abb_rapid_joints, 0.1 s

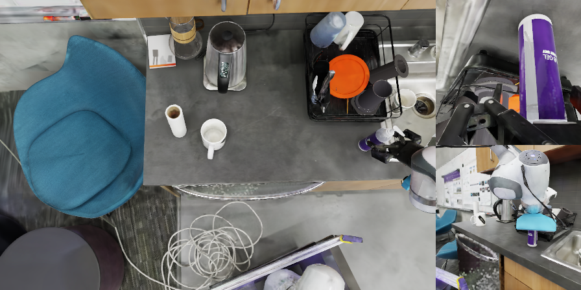R joints 44 -38 -107 -131 21 153 -96, 348 -481 99, 70 8 -71, -12 99 0, 83. Camera 298 128 1107, 22 -10 -97, -38 -92 0
MoveAbsJ [44.2,-37.8,-107.5,-130.7,20.7,153.2,-96.3], vmax, fine, tool0;
g_MoveTo 83.2;

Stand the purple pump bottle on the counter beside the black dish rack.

MoveAbsJ [42.5,-36.9,-106.5,-131.4,20.8,152.4,-96.3], vmax, fine, tool0;
g_MoveTo 87.9;
